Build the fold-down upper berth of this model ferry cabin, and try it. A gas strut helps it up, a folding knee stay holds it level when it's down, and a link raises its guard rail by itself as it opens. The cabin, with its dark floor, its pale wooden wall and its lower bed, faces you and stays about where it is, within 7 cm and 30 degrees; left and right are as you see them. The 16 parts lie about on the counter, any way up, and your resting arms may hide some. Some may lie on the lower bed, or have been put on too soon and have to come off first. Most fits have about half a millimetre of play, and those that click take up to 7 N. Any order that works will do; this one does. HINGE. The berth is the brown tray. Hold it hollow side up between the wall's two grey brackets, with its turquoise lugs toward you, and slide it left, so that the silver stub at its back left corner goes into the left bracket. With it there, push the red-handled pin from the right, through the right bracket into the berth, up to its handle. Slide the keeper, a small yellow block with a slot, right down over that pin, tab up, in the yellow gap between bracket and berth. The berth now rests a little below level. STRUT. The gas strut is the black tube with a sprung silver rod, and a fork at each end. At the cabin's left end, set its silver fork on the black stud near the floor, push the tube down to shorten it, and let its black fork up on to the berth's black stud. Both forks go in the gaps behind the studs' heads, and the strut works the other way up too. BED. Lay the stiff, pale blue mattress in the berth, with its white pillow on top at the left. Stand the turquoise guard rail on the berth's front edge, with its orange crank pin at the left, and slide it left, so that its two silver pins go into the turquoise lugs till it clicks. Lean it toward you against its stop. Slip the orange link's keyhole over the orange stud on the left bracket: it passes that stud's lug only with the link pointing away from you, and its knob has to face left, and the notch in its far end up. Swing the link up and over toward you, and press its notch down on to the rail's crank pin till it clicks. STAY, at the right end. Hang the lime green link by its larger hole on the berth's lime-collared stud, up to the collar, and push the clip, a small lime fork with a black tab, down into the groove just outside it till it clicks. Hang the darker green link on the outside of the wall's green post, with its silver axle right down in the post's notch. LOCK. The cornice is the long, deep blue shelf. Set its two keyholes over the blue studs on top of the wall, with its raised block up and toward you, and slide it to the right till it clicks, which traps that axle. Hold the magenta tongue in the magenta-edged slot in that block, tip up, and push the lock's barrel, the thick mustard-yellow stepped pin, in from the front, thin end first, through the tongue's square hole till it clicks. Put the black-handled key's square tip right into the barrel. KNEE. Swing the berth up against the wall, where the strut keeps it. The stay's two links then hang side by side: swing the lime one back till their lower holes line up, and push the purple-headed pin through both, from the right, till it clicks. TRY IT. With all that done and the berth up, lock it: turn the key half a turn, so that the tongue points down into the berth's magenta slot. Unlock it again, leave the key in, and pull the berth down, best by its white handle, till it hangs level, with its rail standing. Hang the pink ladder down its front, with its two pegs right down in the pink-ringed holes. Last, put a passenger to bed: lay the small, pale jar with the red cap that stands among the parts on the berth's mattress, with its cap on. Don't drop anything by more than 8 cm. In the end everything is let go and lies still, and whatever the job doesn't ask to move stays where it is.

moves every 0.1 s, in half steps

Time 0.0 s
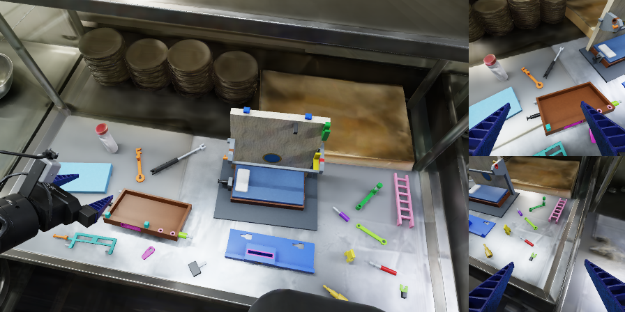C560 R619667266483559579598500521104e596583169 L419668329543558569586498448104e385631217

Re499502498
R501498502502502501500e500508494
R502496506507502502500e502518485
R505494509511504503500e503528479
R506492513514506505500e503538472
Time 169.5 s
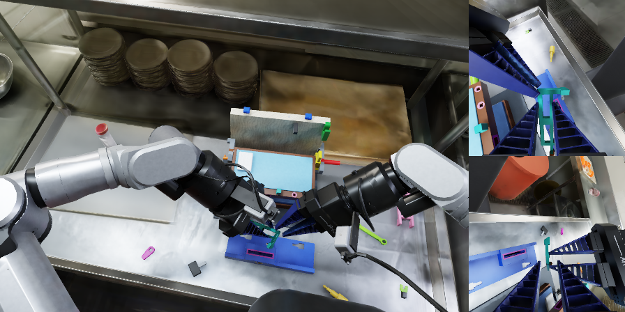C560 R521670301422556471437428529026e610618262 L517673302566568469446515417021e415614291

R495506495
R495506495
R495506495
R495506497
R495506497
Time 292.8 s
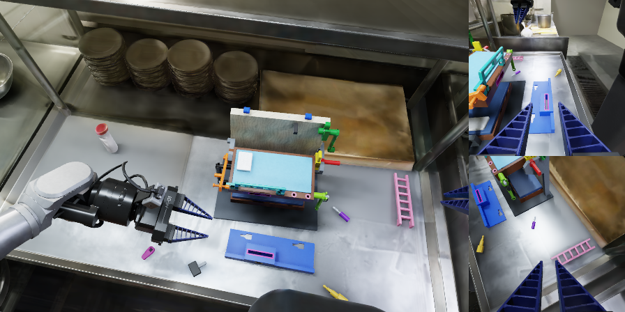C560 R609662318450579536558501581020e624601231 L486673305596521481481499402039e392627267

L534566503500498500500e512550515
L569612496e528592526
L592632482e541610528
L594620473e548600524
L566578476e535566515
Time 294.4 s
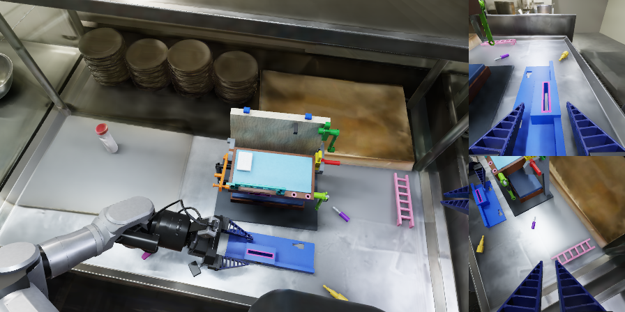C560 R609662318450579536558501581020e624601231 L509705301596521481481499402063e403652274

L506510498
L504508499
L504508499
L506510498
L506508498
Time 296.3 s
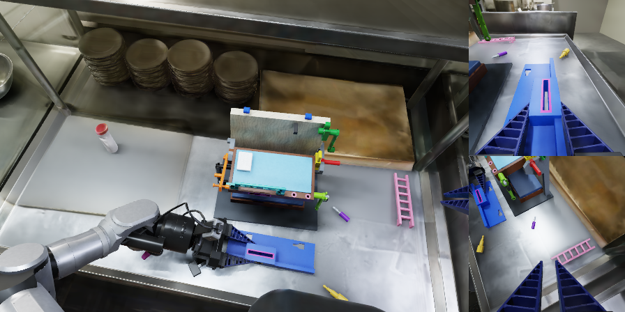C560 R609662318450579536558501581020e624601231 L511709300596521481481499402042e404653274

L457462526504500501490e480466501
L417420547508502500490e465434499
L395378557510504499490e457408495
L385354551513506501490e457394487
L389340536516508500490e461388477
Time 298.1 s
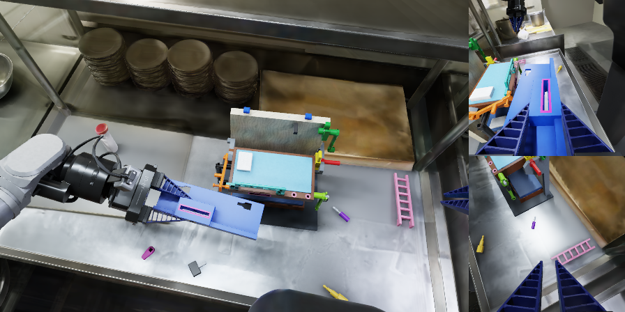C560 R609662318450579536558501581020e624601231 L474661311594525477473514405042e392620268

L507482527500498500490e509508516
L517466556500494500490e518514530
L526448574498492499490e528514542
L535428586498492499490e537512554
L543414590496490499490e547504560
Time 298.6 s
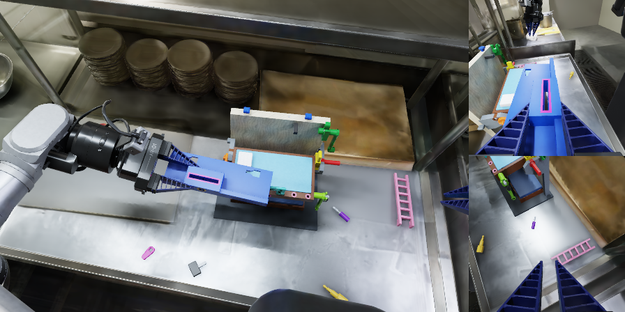C560 R609662318450579536558501581020e624601231 L481649327595525481478510403042e399622277

L550400586493490496490e554496562
L553396575491490496490e559486559
L554402562491492496490e560480552
L550410547493494498490e555476541
L539430531494494500490e543478530
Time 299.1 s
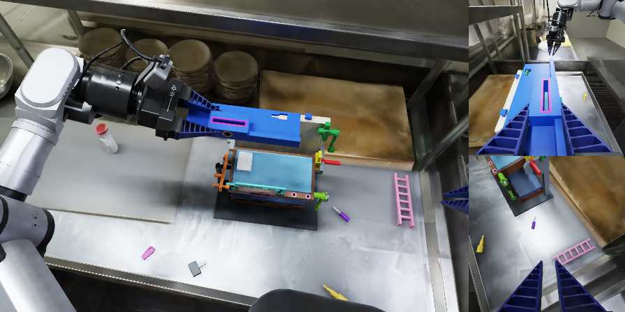C560 R609662318450579536558501581020e624601231 L493625342597521486486501401042e412619289

L524454519e525486516
L510482508e512494507
L503498503
hold
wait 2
L517520516498500499490e518510512
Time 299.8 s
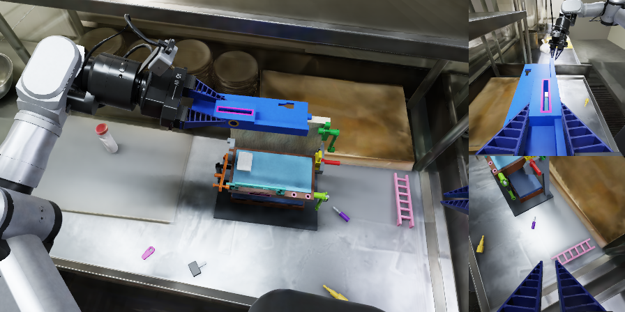C560 R609662318450579536558501581020e624601231 L496622344597521487487500401042e416618292

L553562542e552532534
L582600553e580546543
L572588539e566538532
L532540518e530516513
L504506507
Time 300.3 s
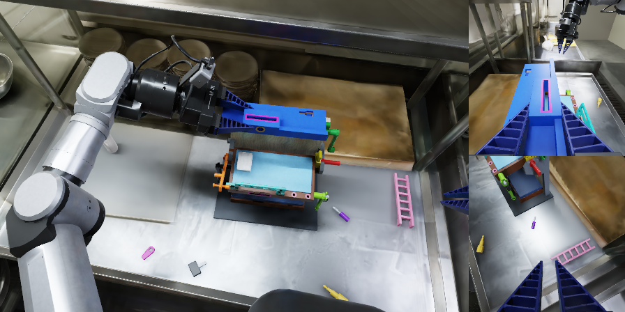C560 R609662318450579536558501581020e624601231 L509638352597520486486499401042e428625298

hold
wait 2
L500502500
L501504502
hold
hold
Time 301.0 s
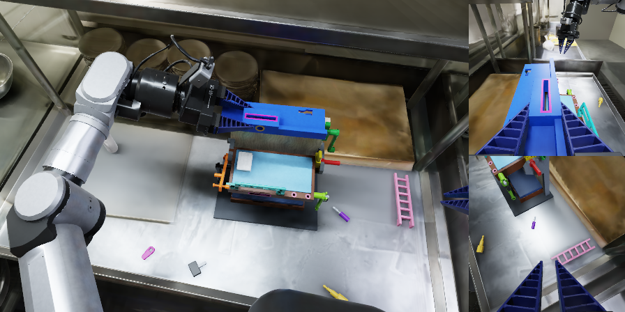C560 R609662318450579536558501581020e624601231 L509638353597520487487499401042e428625299

hold
hold
L501502498
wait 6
L498498501
hold
hold
hold
hold
L498502501
L498506501
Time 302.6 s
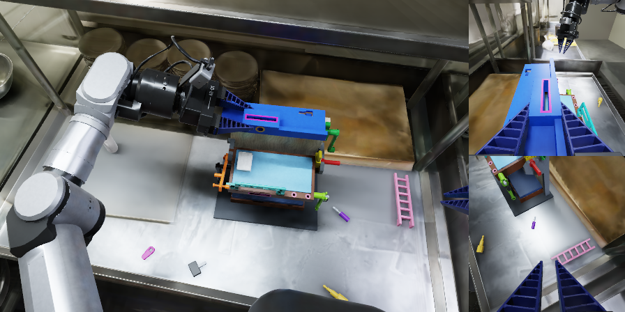C560 R609662318450579536558501581020e624601231 L509638352597520487486499401042e428625298

L500508500
L500510500
L502508499
L502510499
L502510499
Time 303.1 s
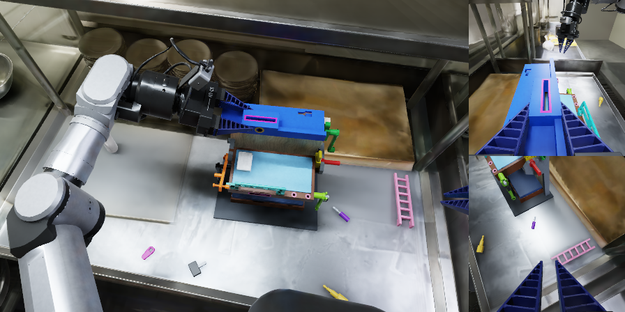C560 R609662318450579536558501581020e624601231 L509639353597520487487500401042e428626298

L502508499
L502508499
L502506499
L502506499
L500506500
L500506500
L500504500
hold
L499504498
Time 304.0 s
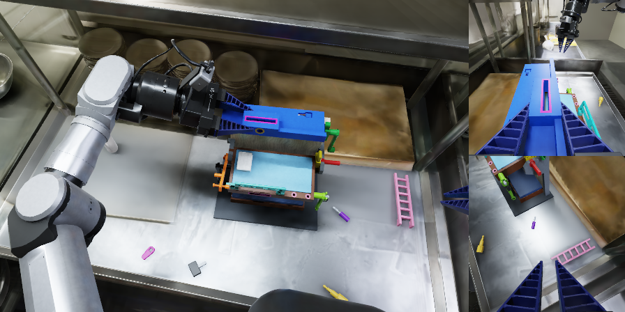C560 R609662318450579536558501581020e624601231 L509640353597520487487499401042e428626298

L499506498
L500506500
L500504500
L500504500
L500504500
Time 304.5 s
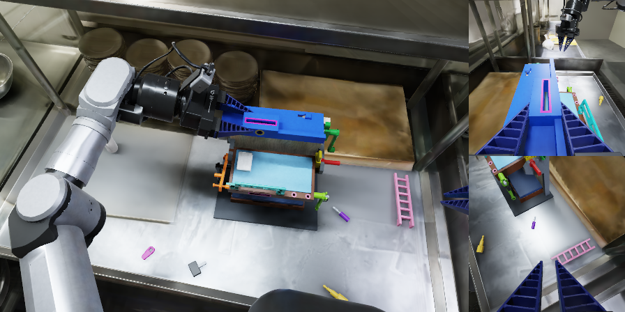C560 R609662318450579536558501581020e624601231 L509642353597520487487499401042e428627298

hold
hold
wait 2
L501500498
L503500497500504500490
L505498497
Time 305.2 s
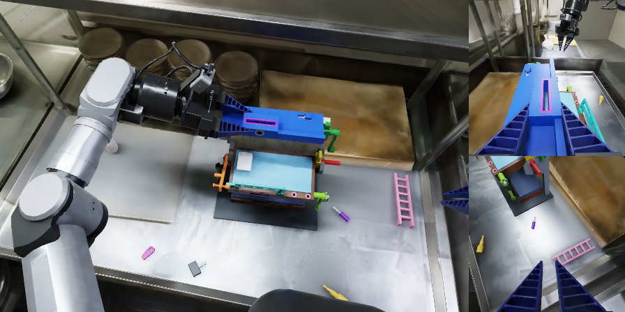C560 R609662318450579536558501581020e624601231 L509642353597520486486499401042e429627299

L507498496
L509498495
L511498495
L511498495
L511498495
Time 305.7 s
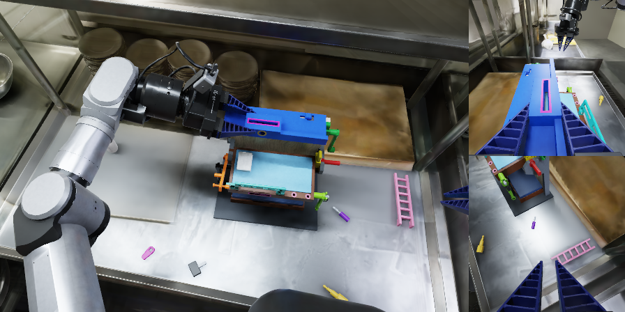C560 R609662318450579536558501581020e624601231 L510642353597520486486499401042e430627299

L509498495
L509498495500500500490
L509498495
L507498496
L507498496
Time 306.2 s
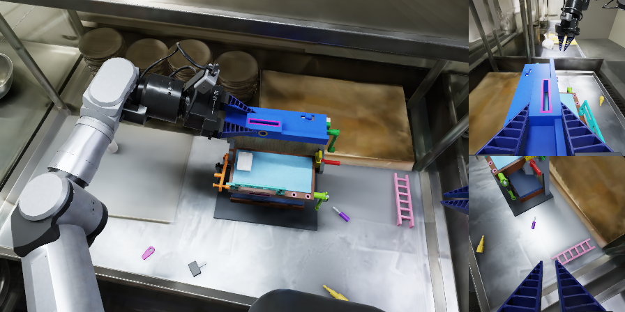C560 R609662318450579536558501581020e624601231 L511642352597521486486499401042e429627299

L507498496
L507498496
L507498496
L507498496
L507498496
L507498496
L507498496
L507498496
L507498496
L507498496
L505498497
L504500499
L504500499
L505498497
L505500497
L504498499
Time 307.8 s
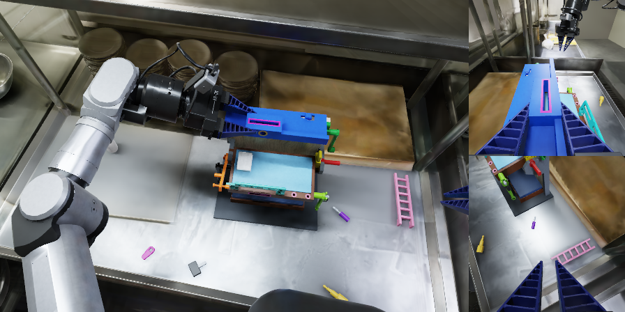C560 R609662318450579536558501581020e624601231 L511642352597520486486499401042e429627299

L504498499
L503500497
L503500497
L504498499
L504498499
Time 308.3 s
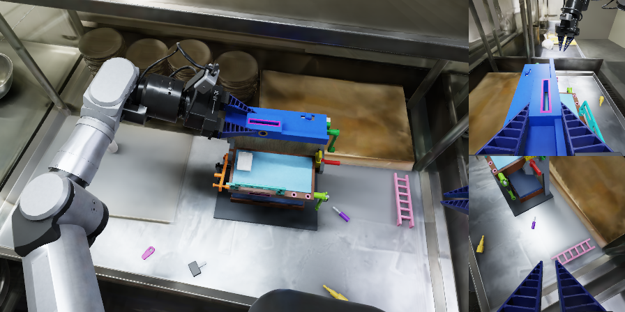C560 R609662318450579536558501581020e624601231 L511642352597520486486499401042e429627299

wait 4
L503498497
L501496498
L503496497
L503496495
L503498495
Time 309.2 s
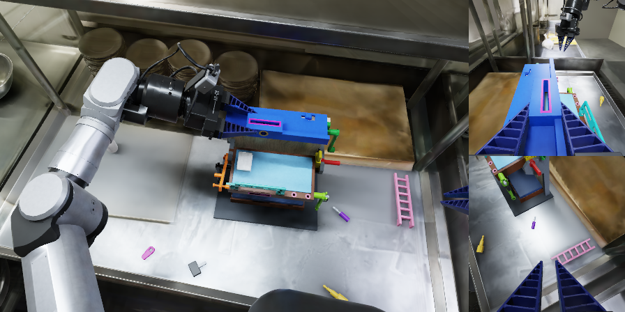C560 R609662318450579536558501581020e624601231 L511642352597521486486500401042e429627299

L500500494
L499500496
L499502498
L498500499
L498498501
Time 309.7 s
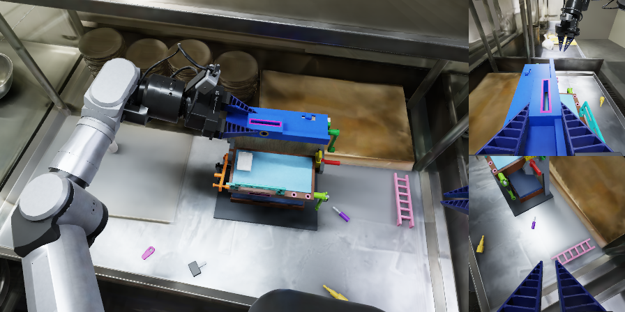C560 R609662318450579536558501581020e624601231 L511642352597520486486499401042e429627299

L499496498
L499496498
L499496498
L499498496
L499498496
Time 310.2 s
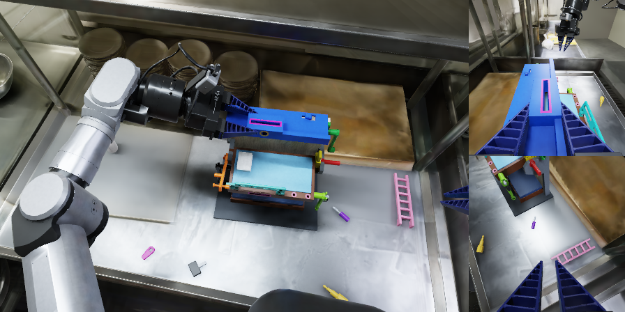C560 R609662318450579536558501581020e624601231 L512642352597521486486500401042e429627299

L499498496e500488500
Le502488501
hold
hold
hold
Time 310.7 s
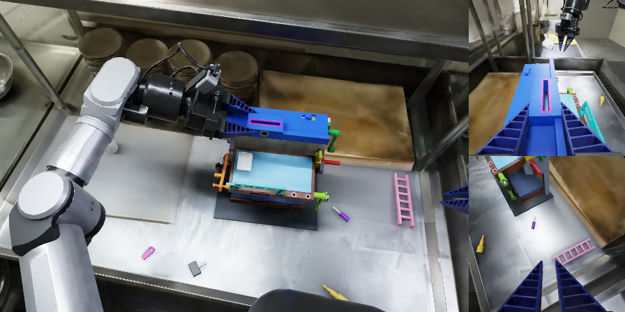C560 R609662318450579536558501581020e624601231 L511642352597521486486500401042e429626299

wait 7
L499500498
L500500500
hold
hold
hold
hold
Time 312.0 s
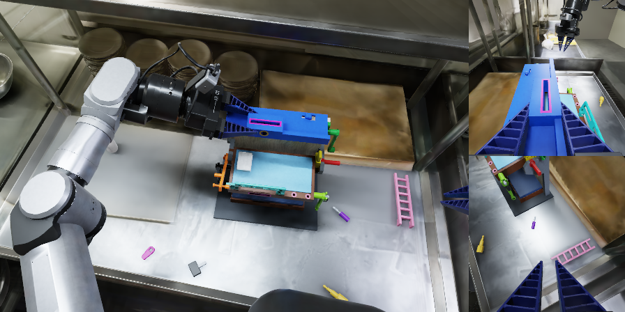C560 R609662318450579536558501581020e624601231 L511642352597520486486499401042e429626299

L502500499
L504500499
L506500498
L510500497
L512500497
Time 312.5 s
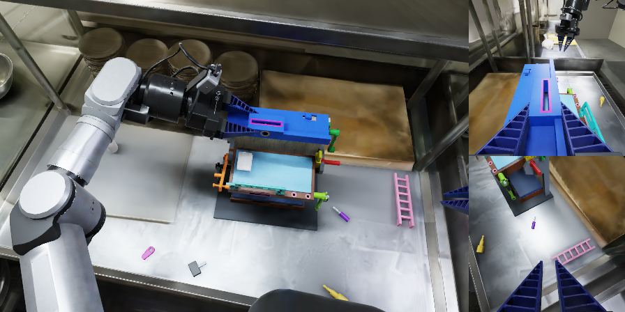C560 R609662318450579536558501581020e624601231 L512642352597521486486500401042e429626299

L510500497
L506498498
L503498497
L503500497
L503500497
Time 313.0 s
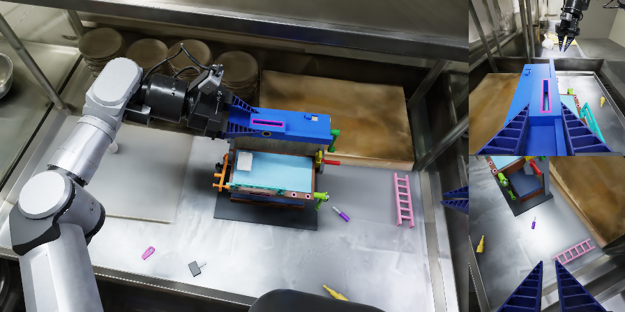C560 R609662318450579536558501581020e624601231 L513642352597521486486500401042e429626299

L504500499
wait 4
L501500498500500500514
L501500498500500500514
L498500501500500500512
L494500510
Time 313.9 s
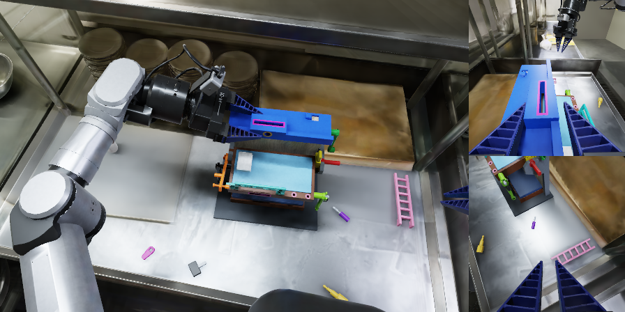C560 R609662318450579536558501581020e624601231 L514642351597520485485499401054e429626299

L496500507
L499500504
hold
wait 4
L483480505504498501500e491488498
L441430512514494505500e465458486
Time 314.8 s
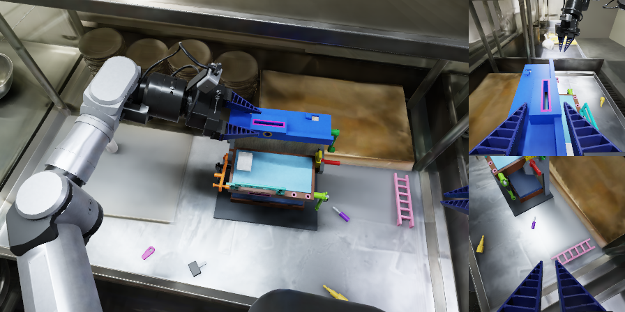C560 R609662318450579536558501581020e624601231 L510639352597522488487501401055e427623297

L397374509523488508500e440426468
L375344498528484511500e425412452
L384360483525486510500e434424445
L424406481516490506500e458452459
L472464489505496503500e483482482
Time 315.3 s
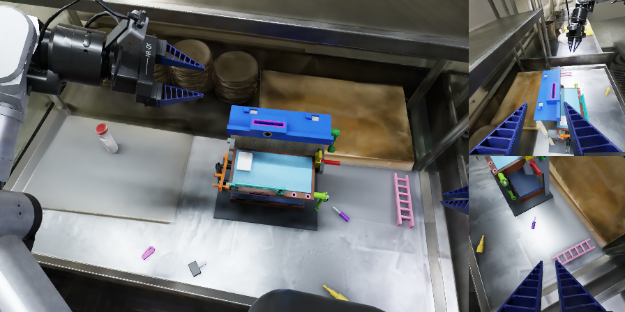C560 R609662318450579536558501581020e624601231 L484609352595530504499519402055e413607288

L498494494
L503502497
L503502497
hold
hold
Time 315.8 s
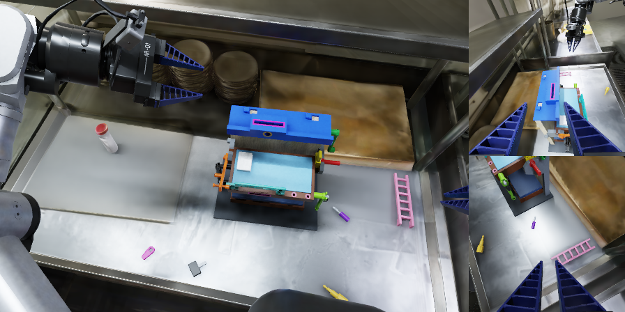C560 R609662318450579536558501581020e624601231 L484609351595530504498519402055e412607287

hold
L500508500503502503500e498500499
L499530496509504510500e495502497
L496558493515506519500e488506493
L486586487520510528500e482508488
L480608480526518535500e480510487
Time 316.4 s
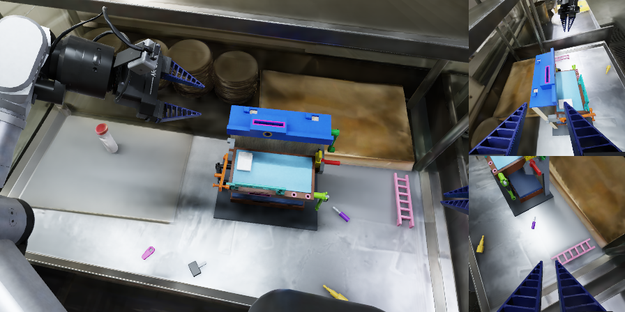C560 R609662318450579536558501581020e624601231 L483623349589545502487530406055e410608285

L472628474530524542500e477510483
L462642465533530547500e474510480
L449648456536540550500e470510475
L440650446536550550500e470510475
L434648439536556550500e469508471
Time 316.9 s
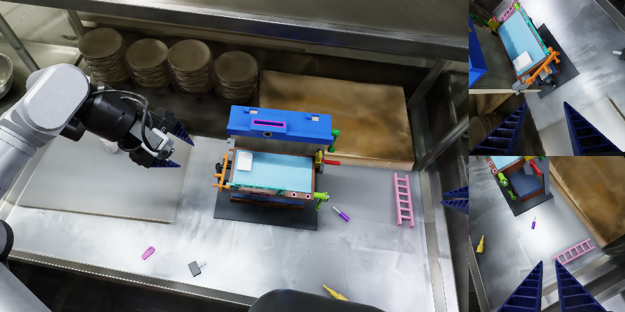C560 R609662318450579536558501581020e624601231 L470660340561579497440543432055e403611280

L428640430534564549500e471504468
L426628423529572548500e473502468
L425616421526576545500e475500467
L433602419522578537500e477498467
L439586417517578533500e479496468
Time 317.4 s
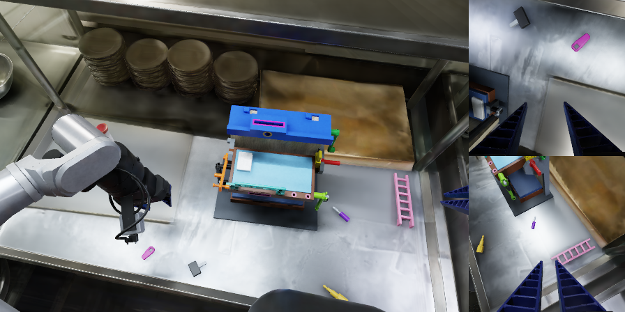C560 R609662318450579536558501581020e624601231 L451691321521598493402521499055e396611272

L447570419514578529500e482496470
L457556425511574524500e485494473
L467544432507566517500e487492476
L475534438504556514500e490492480
L482526449503546512500e494494485
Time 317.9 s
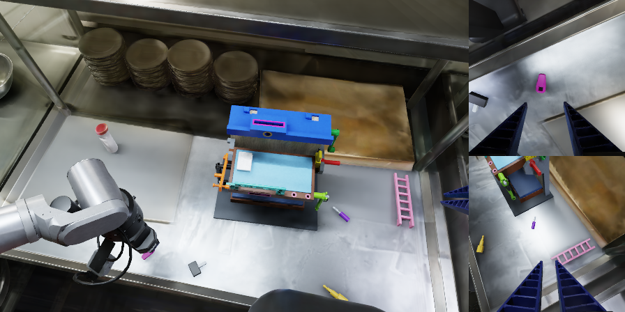C560 R609662318450579536558501581020e624601231 L441703304499600496418501557055e393609266

L490518463502534508500e495496489
L494510477499520504500e498498492
L497502490500508500500e499498496
hold
hold
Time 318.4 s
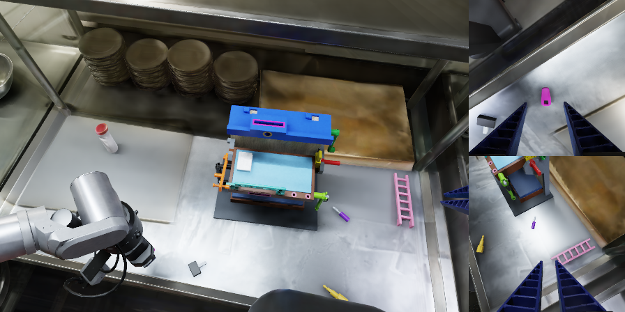C560 R609662318450579536558501581020e624601231 L440705300497600497425500567055e392609264

hold
hold
L499510502500500500483
L501520502500498500483
L499526498498496501490
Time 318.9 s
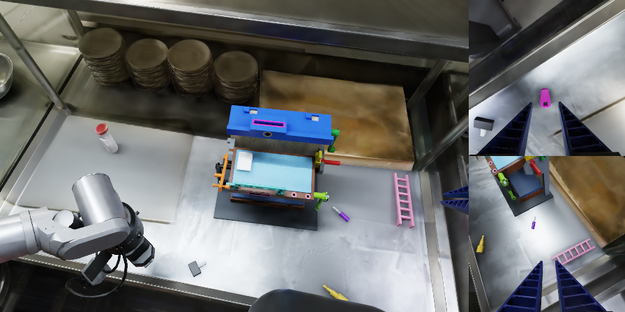C560 R609662318450579536558501581020e624601231 L440708300496600497425499566039e392610265

L499524498
L499514498
L499512498
L500514500
L499510498
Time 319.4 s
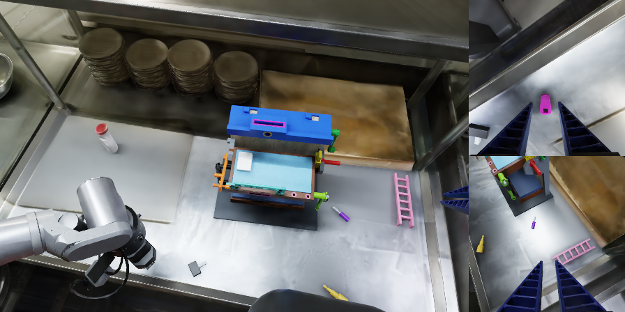C560 R609662318450579536558501581020e624601231 L440711300496600496425500566039e392612266

L500508500
L500510500
L500510500
L500510500
L500512500
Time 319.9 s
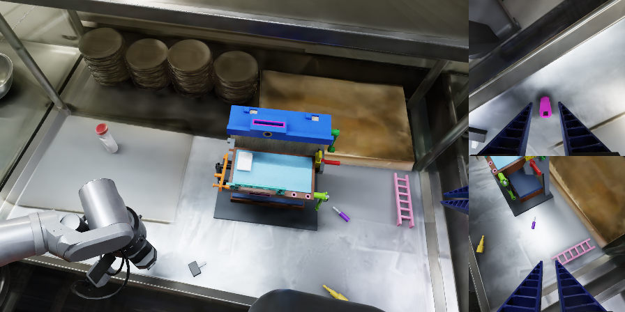C560 R609662318450579536558501581020e624601231 L440713300496600497425500566039e393613266

L499510498
L499506498500498500461
L500504500500498500461
L499502498500498500476
L499502498498500501487
